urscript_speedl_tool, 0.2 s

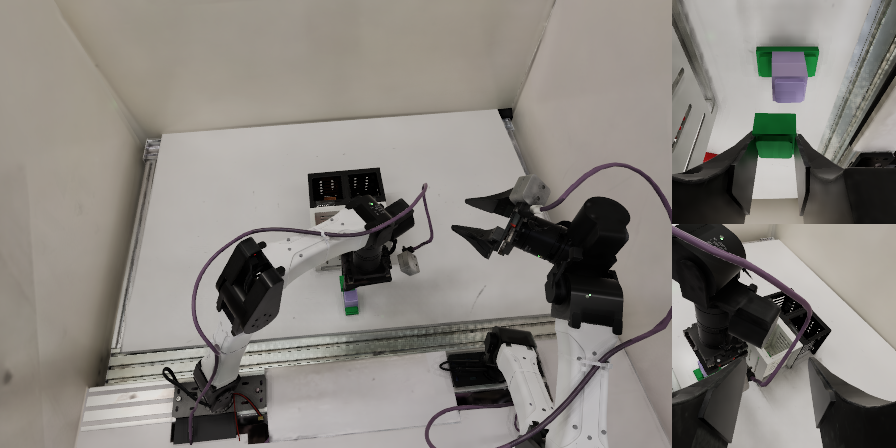R 210 597 388, -84 6 54, 51 -25 82, 51. L 12 861 387, -1 100 -3, 13 -3 -99, 31. Camera 966, -2 85 53, 100 2 0

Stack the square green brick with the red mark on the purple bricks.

speedl(in_tool([0.000, -0.001, 0.004, 0.00, 0.00, 0.00]), a=5) # right
rq_move(101) # right
speedl(in_tool([0.006, 0.011, 0.024, 0.00, 0.01, 0.01]), a=5) # left
rq_move(194) # left
